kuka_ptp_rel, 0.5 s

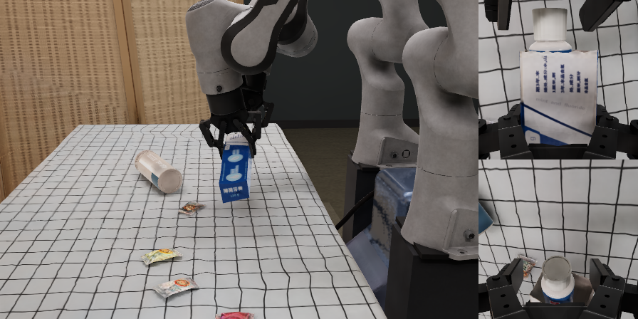R joints 29 -5 4 -156 59 167 20, 390 -21 131, 20 36 -91, -98 -1 -21, 60. L joints 18 3 -38 -143 -16 137 40, 388 61 112, -21 -17 -96, -98 7 20, 50. Camera 374 1181 438, 1 -96 -29, -100 -1 0

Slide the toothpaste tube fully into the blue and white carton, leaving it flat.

R: PTP_REL {A1 -6.94, A2 -3.20, A3 -9.63, A4 -0.52, A5 -0.15, A6 -16.15, A7 -10.61}
R: GRIP(59.6)
L: PTP_REL {A1 1.94, A2 -6.77, A3 1.68, A4 -4.01, A5 -22.42, A6 -0.68, A7 22.01}
L: GRIP(10.2)
